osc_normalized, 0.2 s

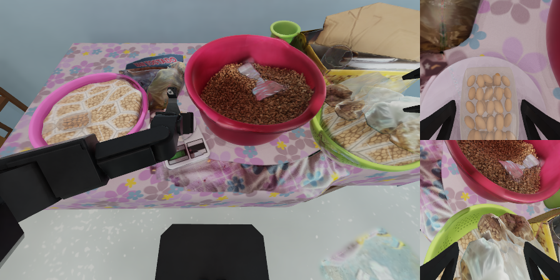R 483 -392 282, 38 56 -74, 92 -16 35, 70. L 584 134 41, 67 1 -74, 0 -100 -1, 71. Base. Camera 219 24 529, 51 -1 -86, 0 -100 1

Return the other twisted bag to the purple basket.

[0.000, 0.000, 0.000, 0.000, 0.000, 0.000, -0.42, 0.000, 0.001, -0.002, 0.001, 0.004, 0.001, -0.32, 0.000, 0.000, 0.000]
